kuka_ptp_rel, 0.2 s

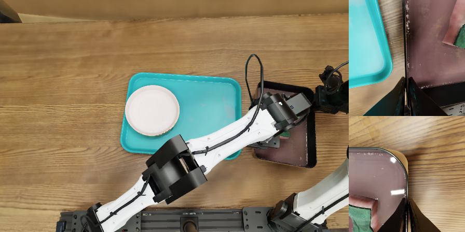R joints -30 117 88 -68 -11 -18, 327 -402 71, -1 20 -98, -20 -96 -20, 3. L joints -61 140 129 -74 6 -52, 217 -197 85, -6 -13 -99, -19 -97 14, 3. Camera 67 37 788, 33 1 -95, -2 -100 -2

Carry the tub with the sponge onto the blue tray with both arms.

R: PTP_REL {A1 7.44, A2 -1.84, A3 -3.78, A4 2.30, A5 -0.30, A6 6.40}
R: GRIP(0.0)
L: PTP_REL {A1 3.29, A2 -9.37, A3 -16.39, A4 6.50, A5 0.33, A6 2.46}
L: GRIP(0.0)
